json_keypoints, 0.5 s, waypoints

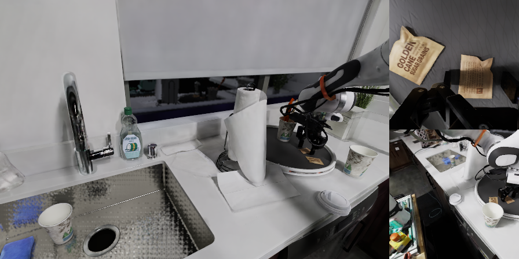R 654 -241 28, 0 0 -100, 100 -9 0, 66. Camera 140 560 468, 83 -36 -42, -37 -93 5
{"arm": {"points": [654.4, -240.9, 147.5, 611.0, -237.0, 27.6, 697.1, -244.7, 27.4]}}

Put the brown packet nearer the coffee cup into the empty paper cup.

{"arm": {"points": [654.0, -241.8, 147.7, 630.6, -240.3, 27.8, 676.4, -244.3, 27.6]}}
